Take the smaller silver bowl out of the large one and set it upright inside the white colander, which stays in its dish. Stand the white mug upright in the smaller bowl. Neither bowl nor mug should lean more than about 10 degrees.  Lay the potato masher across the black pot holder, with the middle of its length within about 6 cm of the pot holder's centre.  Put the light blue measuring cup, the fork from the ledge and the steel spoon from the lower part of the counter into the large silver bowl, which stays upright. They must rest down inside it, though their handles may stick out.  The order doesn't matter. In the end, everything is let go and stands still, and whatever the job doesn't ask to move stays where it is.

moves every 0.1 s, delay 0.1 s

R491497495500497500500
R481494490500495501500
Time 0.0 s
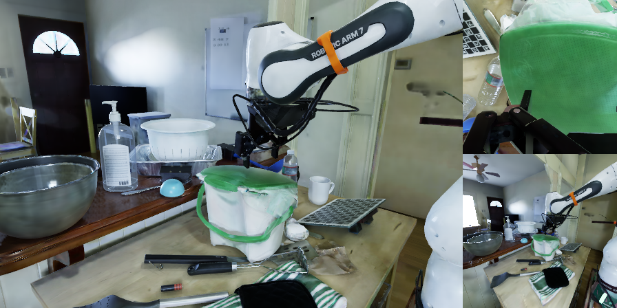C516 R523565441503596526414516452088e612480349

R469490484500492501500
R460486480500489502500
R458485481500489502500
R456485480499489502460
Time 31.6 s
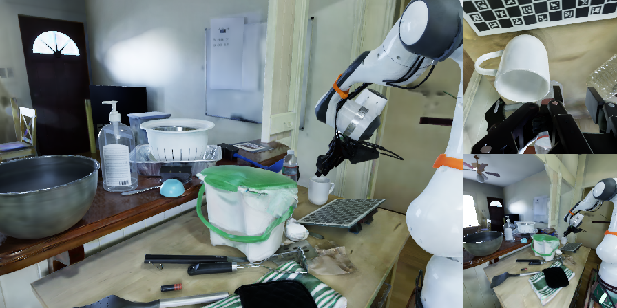C516 R587597513472588538417498444032e603483388

R496508519502500498500
R497505518503500498500
R497503517503500498500
R498501516503501498500
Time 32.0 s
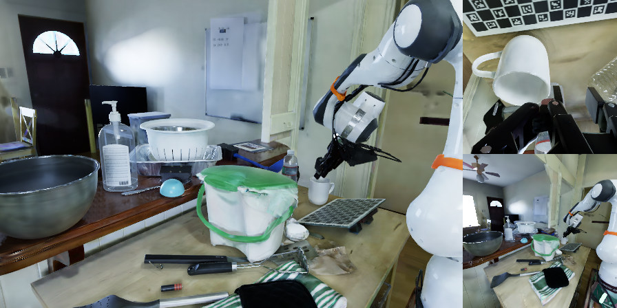C516 R586599514472588538417498444032e602483390

R498499515503501498500
R498499514503501498500
R498499514
R498500512
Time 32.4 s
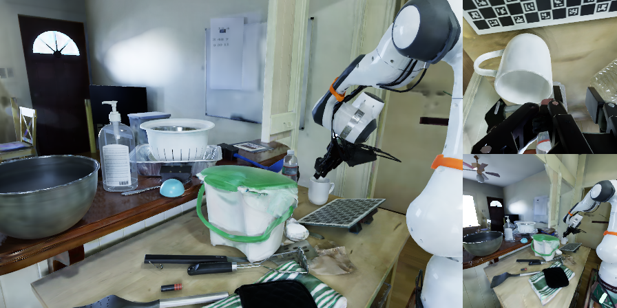C516 R586598515473588539417499444032e601484391

R498501508
R499501505
hold
hold
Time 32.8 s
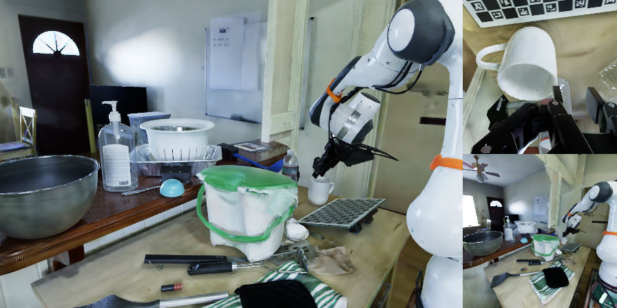C516 R586599518474588541417501444032e600484392

R501499499
R501499498
R501499498
R501499498
R501499498
R501499498
R501499498
R500499498
R500499498
R500499498
R500499498
R500499498
R499499498
R499499498
R499500498
R499500497
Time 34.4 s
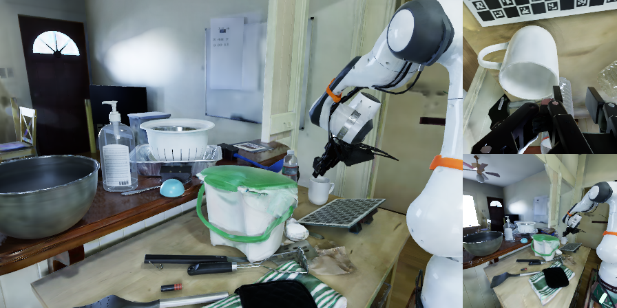C516 R586599518474587541417501445032e600484392

R499501497
R500501497
R500500498
hold
hold
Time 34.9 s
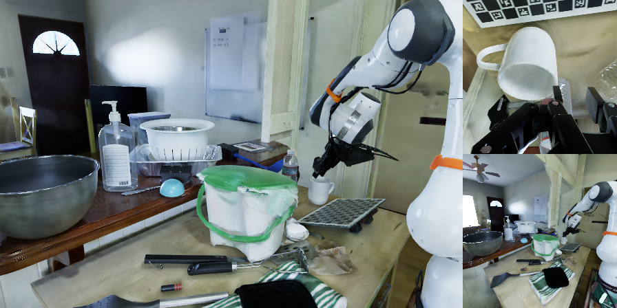C516 R586599517474587541417501445032e600484393

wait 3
R500503502
R500506505
R500511509
R499517513
R499522518
R497525522500499500500
R496525525
R496524526
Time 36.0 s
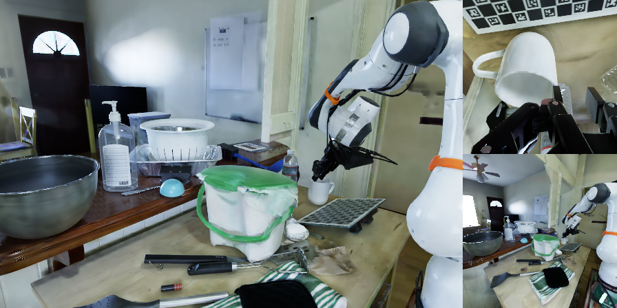C516 R585604518473588539416499445032e599486396

R497522525
R498519524
R499516522
R500518519
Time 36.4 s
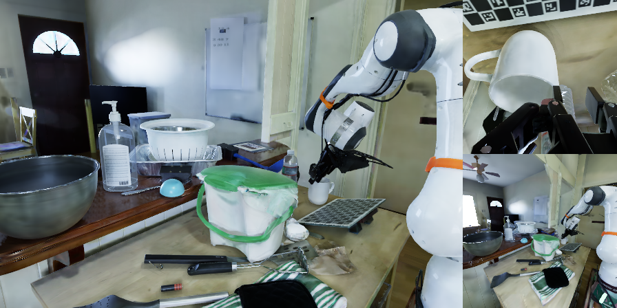C516 R583606522473588539417499445032e598488400

R501519516
R502521514
R503521512
R503521511
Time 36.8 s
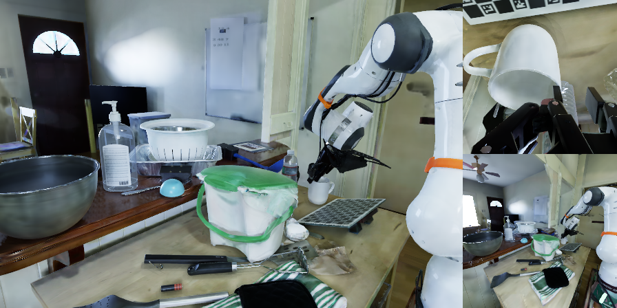C516 R583606523472587540417499445032e597489401

R503521510500499499468
R503521510500499498468
R503521510500499498471
R502521509500498498481
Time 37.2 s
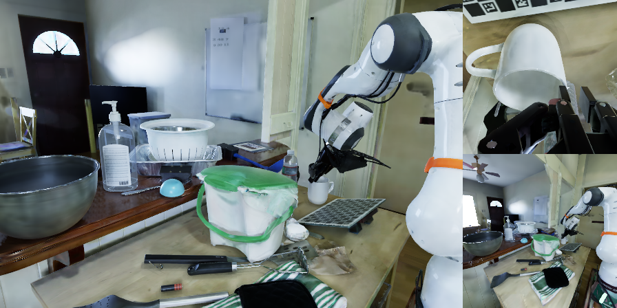C516 R583607524473587541416499445009e597489401

R502521508500498499491
R502520507
R502520507
R502520507
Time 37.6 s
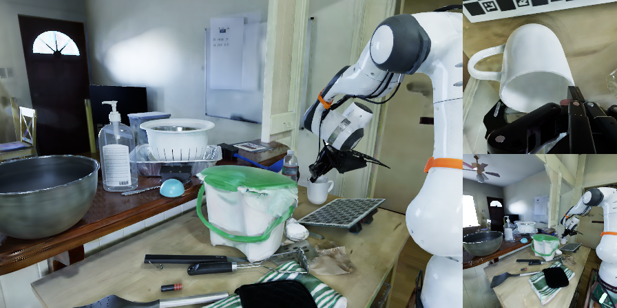C516 R583607524472587541417499445000e597489402

R502520507
R503520507
R503520507
R503520507
R503520507
R503520507
R503514507
R503509507
R502499507
R502489507
R499473506
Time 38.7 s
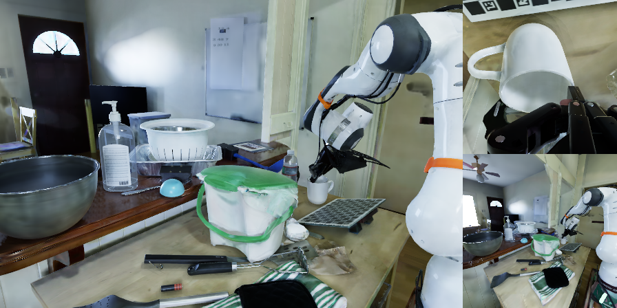C516 R583606525473587541417500444000e597488401

R495460504499498499500
R492456502500497499500
R489458501500496500500
R492473500
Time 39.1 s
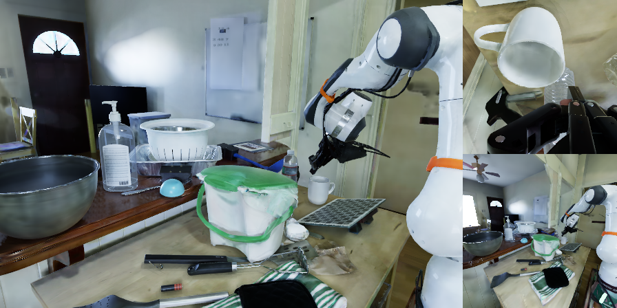C516 R581595525473587540418501442000e599486397

R496487501
R500498502
R502503503
R502504503
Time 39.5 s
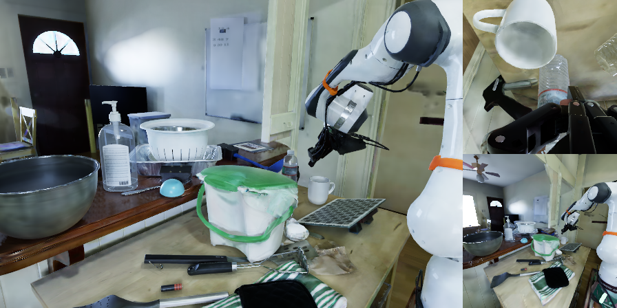C516 R580591525471587540419500441000e600485394

R501504503
R501503504
R500503504
R500502504
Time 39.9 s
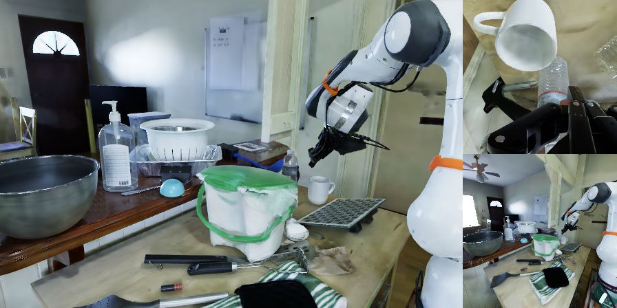C516 R581591524472587539419500441000e600485394

R500501505
R500500504
R500499503
hold
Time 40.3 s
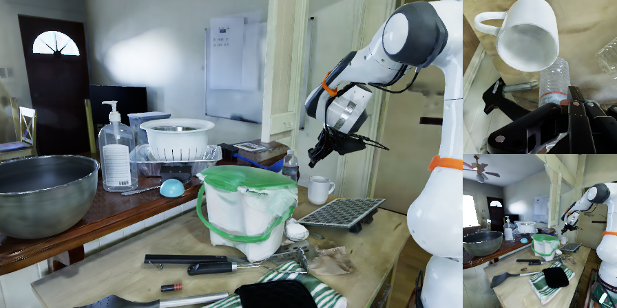C516 R581592525472588539419501441000e599485395

hold
hold
hold
hold
R503501498500498500532
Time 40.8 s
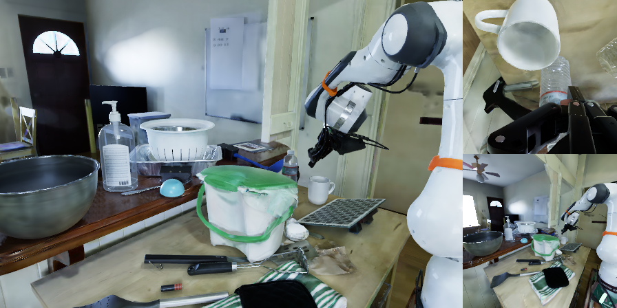C516 R581592526472588539419501441000e599485395

R506502496500495500532
R511504494500491500529
R516505492501487500520
R521507491501482501510
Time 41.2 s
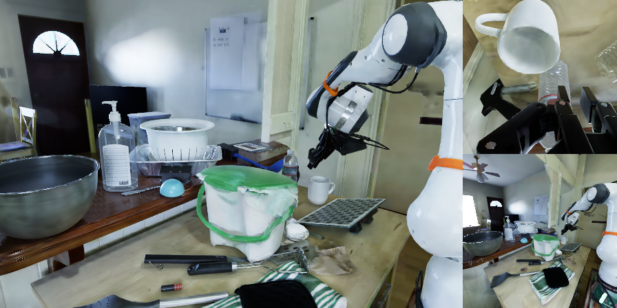C516 R583593524471588536423501437031e600485395

R523508490501479502500
R522509491502478502500
R520510493502478502500
R513512496502481502500
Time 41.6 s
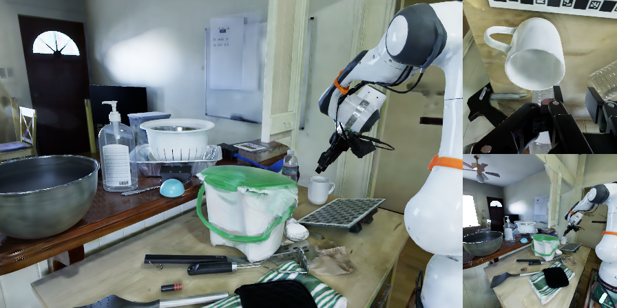C516 R590596520464589529437499423032e602486396

R508514499502484502500
R499517504503489502500
R493520508503493502500
R488522510503496503500
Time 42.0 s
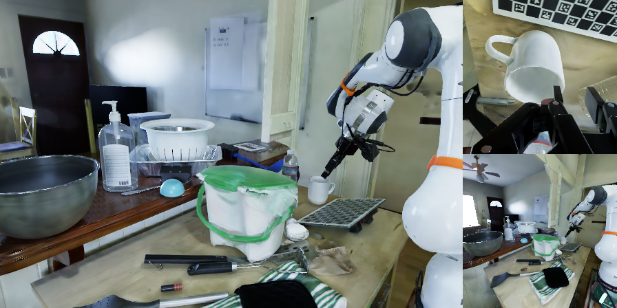C516 R593601518461589524446499416032e603487399

R486522511503497502500
R489516511503498502500
R491514512504499501500
R493513512504499501500
